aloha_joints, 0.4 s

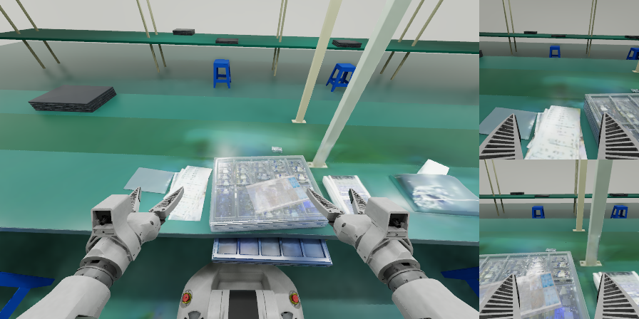R joints -128 3 8 -164 5 -16 5, 345 -258 233, 94 0 -35, 0 -100 0, 119. L joints 128 -4 -7 -164 -6 17 -6, 345 257 227, 93 0 -36, 1 -100 3, 119. Base. Camera 53 25 650, 72 -1 -70, 0 -100 2
[2.227, -0.074, -0.128, -2.854, -0.098, 0.295, -0.101, 0.99, -2.236, 0.055, 0.140, -2.864, 0.095, -0.288, 0.095, 0.99, 0.000, 0.000, 0.000]

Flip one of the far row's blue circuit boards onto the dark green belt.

[2.227, -0.074, -0.127, -2.854, -0.098, 0.295, -0.101, 0.99, -2.236, 0.055, 0.140, -2.864, 0.095, -0.288, 0.095, 0.99, 0.013, 0.015, 0.000]
